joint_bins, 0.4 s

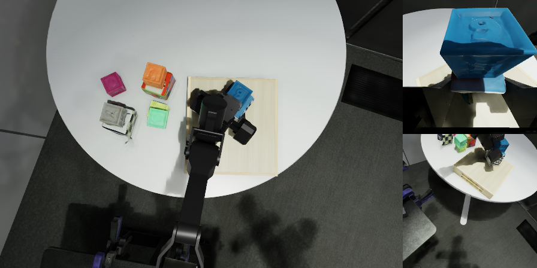R joints 6 136 98 -9 17 16, 602 19 113, 69 -21 -70, -29 -96 0, 67. Camera 416 48 942, 10 3 -99, 32 -95 0

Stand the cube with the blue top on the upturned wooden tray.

128 128 129 126 129 129 255
